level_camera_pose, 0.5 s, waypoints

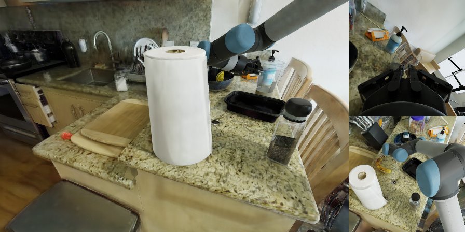R 351 221 719, 88 35 31, 47 -61 -64, 13. Camera 355, -1 52 85, 100 3 0
R588555430588535531547439436013

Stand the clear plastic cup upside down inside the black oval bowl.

R587565434589535529532499405075
